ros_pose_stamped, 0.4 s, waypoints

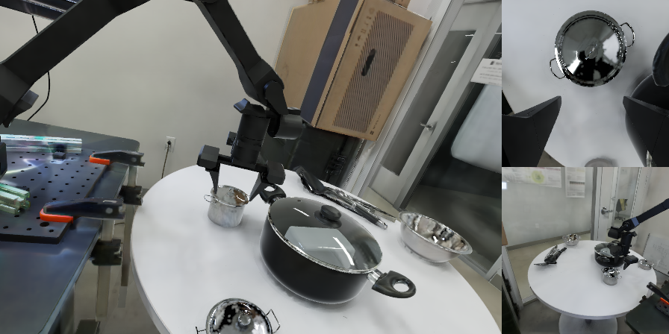R 423 41 108, 3 6 -100, 93 -36 0, 76. Camera 172 -444 391, 46 81 -36, 88 -38 27
pose: {position: {x: 0.4232, y: 0.0413, z: 0.1077}, orientation: {x: -0.823, y: -0.568, z: -0.029, w: 0.017}}
gripper: {position: 0.0762}

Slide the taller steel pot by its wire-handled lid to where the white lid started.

pose: {position: {x: 0.4229, y: 0.0422, z: 0.0885}, orientation: {x: -0.823, y: -0.567, z: -0.027, w: 0.022}}
gripper: {position: 0.0662}
